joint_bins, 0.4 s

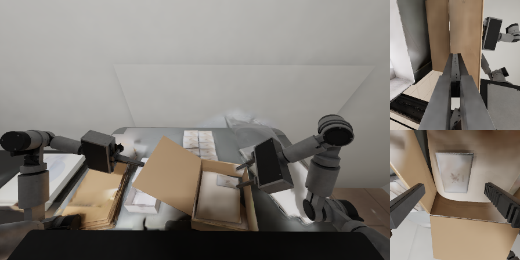R joints 143 -81 -94 -108 60 133 151, 417 -170 123, 16 50 -85, -97 22 -5, 68. L joints -112 -78 83 -118 -94 108 -50, 424 198 189, -7 -94 -33, 0 -33 94, 0. Torso joints 644. Base. Head 0 40. Camera 140 1 590, 76 0 -64, 1 -100 0

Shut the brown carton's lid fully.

132 126 129 129 129 132 131 190 128 128 128 128 128 128 128 0 128 128 128 128 128 128
